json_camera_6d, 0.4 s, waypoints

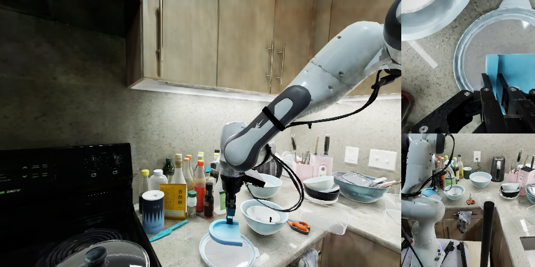R 104 307 623, -2 100 10, -10 9 -99, 13. Camera 459, 2 -99 -10
{"arm": {"position": [0.104, 0.307, 0.623], "rotation": [0.995, 0.031, -0.099, -0.102, 0.094, -0.990], "gripper": 0.013}}

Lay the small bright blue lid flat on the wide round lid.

{"arm": {"position": [0.099, 0.308, 0.629], "rotation": [0.994, 0.034, -0.106, -0.109, 0.096, -0.989], "gripper": 0.000}}
